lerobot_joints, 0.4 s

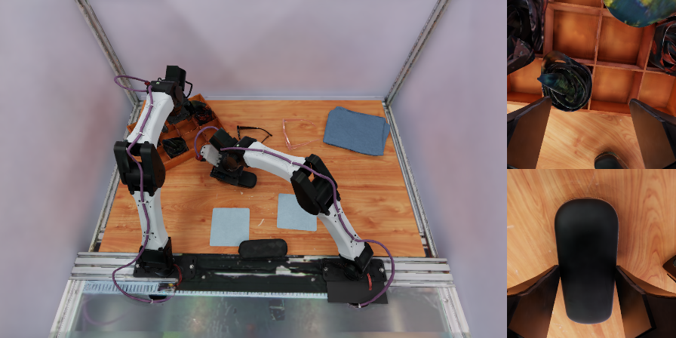R joints 52 133 111 -43 -3 -26, 330 101 39, 22 36 -90, 96 -24 14, 61. L joints -5 122 118 -62 -23 -40, 482 309 153, 40 36 -84, 65 -76 -1, 88. Camera -183 -6 952, 51 3 -86, 2 -100 -2
{"right_j1.pos": 51.9, "right_j2.pos": 132.6, "right_j3.pos": 111.0, "right_j4.pos": -43.1, "right_j5.pos": -2.6, "right_j6.pos": -25.5, "right_grip.pos": 69, "left_j1.pos": -5.2, "left_j2.pos": 121.9, "left_j3.pos": 118.4, "left_j4.pos": -62.2, "left_j5.pos": -23.4, "left_j6.pos": -39.9, "left_grip.pos": 100}

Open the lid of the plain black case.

{"right_j1.pos": 49.9, "right_j2.pos": 134.5, "right_j3.pos": 116.6, "right_j4.pos": -49.3, "right_j5.pos": -7.8, "right_j6.pos": -15.2, "right_grip.pos": 56, "left_j1.pos": -5.2, "left_j2.pos": 121.9, "left_j3.pos": 118.4, "left_j4.pos": -62.2, "left_j5.pos": -23.4, "left_j6.pos": -39.9, "left_grip.pos": 100}
